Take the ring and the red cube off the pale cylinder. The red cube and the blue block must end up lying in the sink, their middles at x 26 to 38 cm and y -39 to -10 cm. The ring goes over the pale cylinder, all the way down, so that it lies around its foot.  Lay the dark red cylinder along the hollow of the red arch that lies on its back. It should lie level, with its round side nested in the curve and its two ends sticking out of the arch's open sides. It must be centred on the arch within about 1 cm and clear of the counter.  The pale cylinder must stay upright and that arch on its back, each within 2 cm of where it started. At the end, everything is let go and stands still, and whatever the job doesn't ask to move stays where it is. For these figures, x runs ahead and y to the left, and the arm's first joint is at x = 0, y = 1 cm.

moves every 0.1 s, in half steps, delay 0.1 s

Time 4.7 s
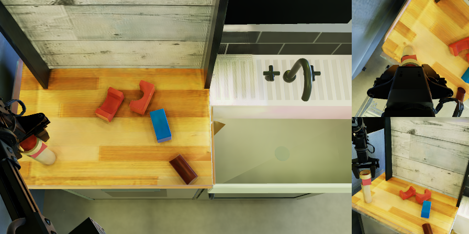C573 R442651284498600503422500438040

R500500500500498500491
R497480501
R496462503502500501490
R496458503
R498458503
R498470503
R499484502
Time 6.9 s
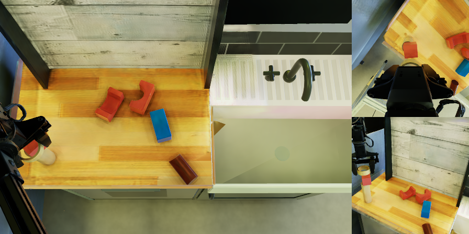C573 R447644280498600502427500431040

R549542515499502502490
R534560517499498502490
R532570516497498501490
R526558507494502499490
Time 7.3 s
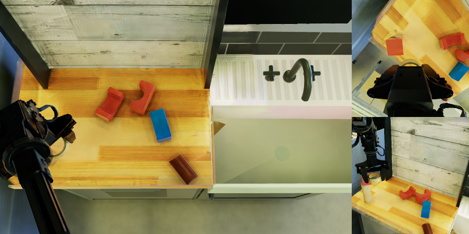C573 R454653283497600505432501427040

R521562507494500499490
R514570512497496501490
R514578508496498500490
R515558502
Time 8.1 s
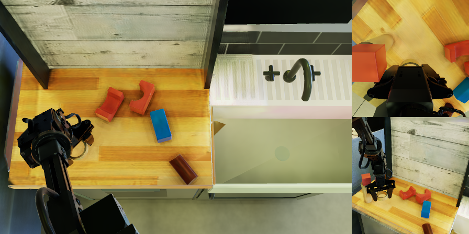C573 R457671285498600502436500423040

R504532505
R505524503
R506522501
R505522503
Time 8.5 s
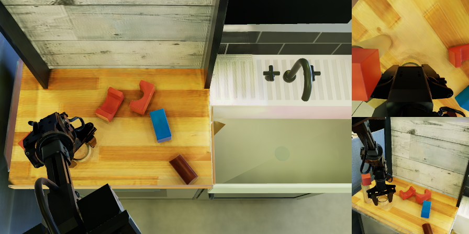C573 R457675286498600502437501423040

R505522503
R505522503
R505518503
R505512503499504502514
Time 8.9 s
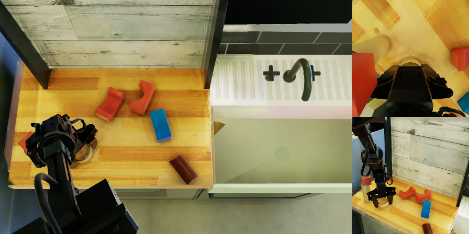C573 R457678286498600502437500423040

R504506505499504502513
R504506505499504502509
R505506503
R506506501
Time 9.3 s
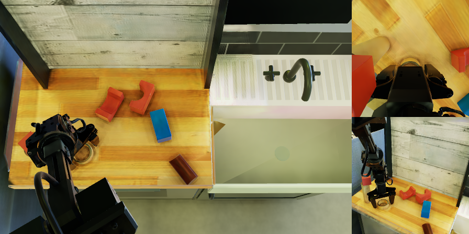C573 R457678286498600502437500423051

R506504501
R503504502
hold
hold
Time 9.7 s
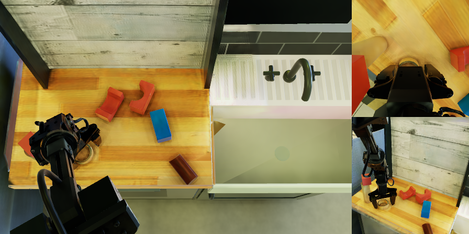C573 R457679286497600502436500424051

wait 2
R502478497
R504456493498500499500
R497424485
R489398478
R477386480503498502494
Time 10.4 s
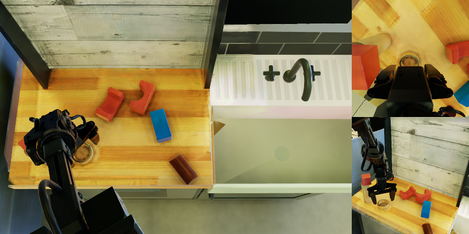C573 R458668285497600501434499425051

R467382482505496503494
R448394483505496503500
R429402484505496503500
R438448488503494502500
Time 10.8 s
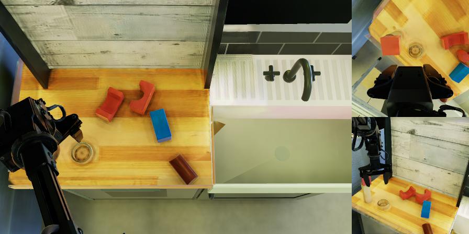C573 R453650283497600501432498426046

R456486496503492499500
R470504500
R477508501
R480508498
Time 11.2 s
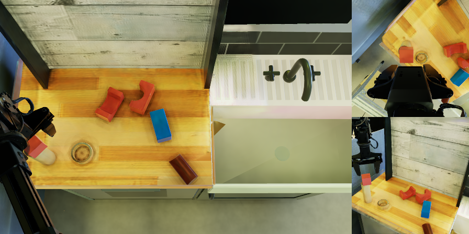C573 R445645283495600503434499425046

R483506497
R483506497
R482504499
R486504497
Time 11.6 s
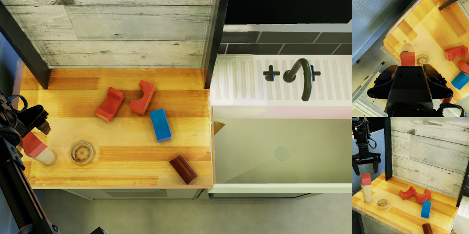C573 R443646285495600503434499425046

R491504495
R495500493
R495500493
R495500493
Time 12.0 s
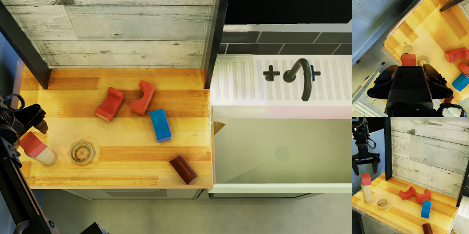C573 R442647285495600503434499425046

R497498494
R496498495
hold
hold
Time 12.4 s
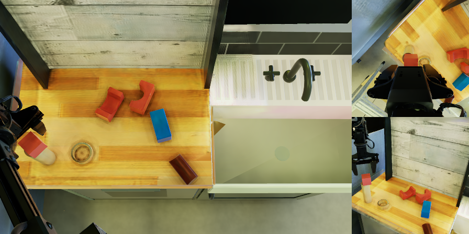C573 R441647284495600502435499424046

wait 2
R508520502499502497500
R516538504498504495500
R512542502
R508540502
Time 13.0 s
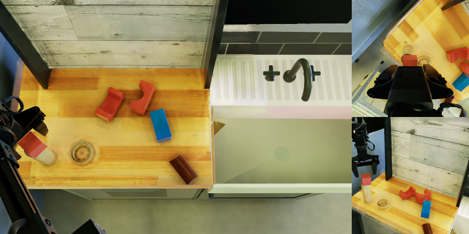C573 R442651284498600502434500425046

R506536501
R506532501
R505520503500500500473
R505510503500500500473
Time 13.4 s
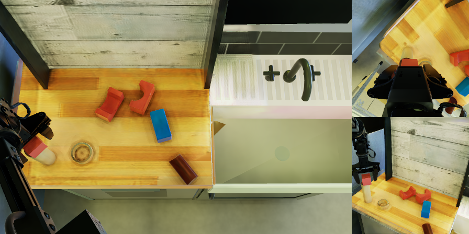C573 R442656284498600501434500425033

R504504505501502503486
R503504502501502503491
R503504502500502500491
R503502502502502501491
R501482503
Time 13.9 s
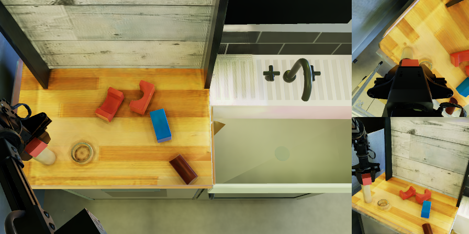C573 R442656284498600502434500425029

R499464506502500501490
R497460505
R498460503
R498470503
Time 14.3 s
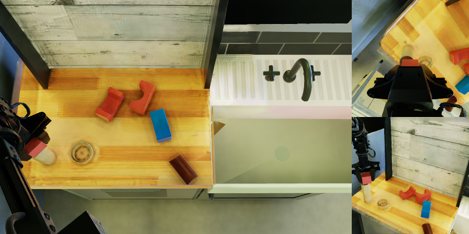C573 R442654284499600501434500425029

R498482503
R498486503
R501488503
R501490503
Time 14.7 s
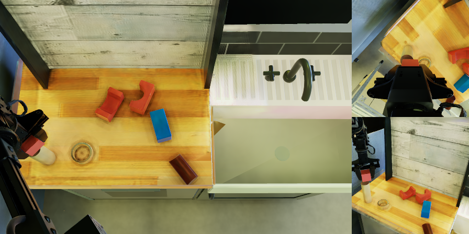C573 R442652284498600501434500425029

R501490503
R499492502
R500494500
hold
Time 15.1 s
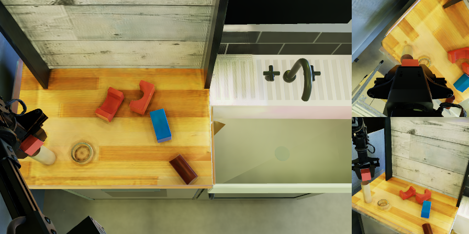C573 R442651284498600501434500425029

hold
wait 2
R517490498
R534480496498500499490
R554478498500502500490
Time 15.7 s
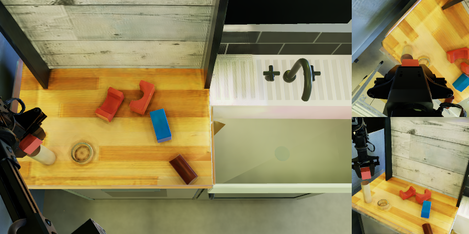C573 R443648284497600502435500424029

R576488503500508500490
R578492509500510500490
R578496511502510501490
R582502509502508501490
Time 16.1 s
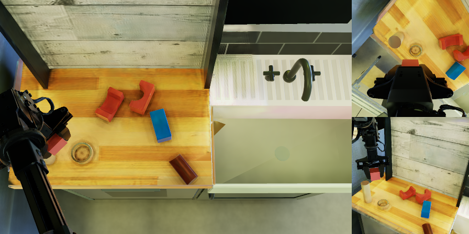C573 R456646284498600501434500425029

R586504506501510503490
R585506508502512501490
R586510506502512501490
R584512505500510500490
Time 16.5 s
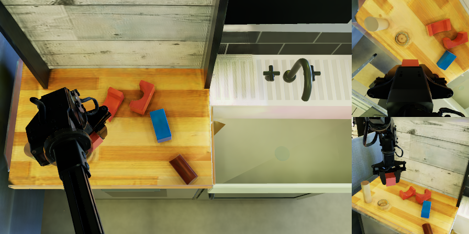C573 R471647285498600502432500427029

R584512505500512500490
R584516505502512501490
R585516504502510501490
R584520501499510502490
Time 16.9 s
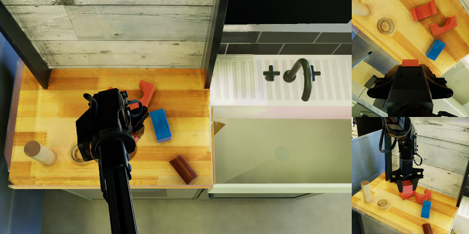C573 R486650286498600502430500429029

R584524501497512501490
R582526500497514501490
R556520499499512502490
R556522499499510502490
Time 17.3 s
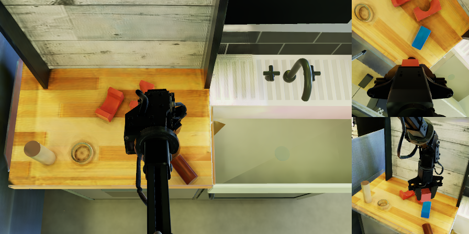C573 R499652287499600503426501432029

R567524503500508500490
R579528502500512500490
R581532502499512502490
R581536499499512502490
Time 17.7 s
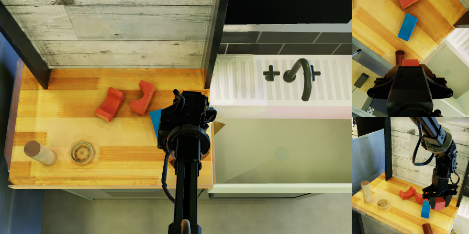C573 R511656287499600503426501433029

R579536498499514502490
R579538498499514502490
R577540497499512502490
R577542497499512502490
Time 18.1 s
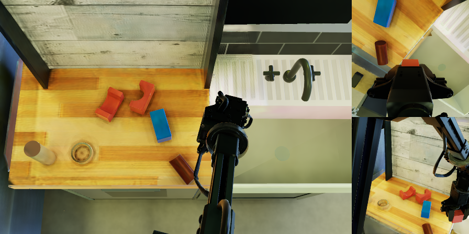C573 R525662288499600503423501436029

R575544496498512503490
R572550494498512503490
R570552493499512502490
R543536492499510502490
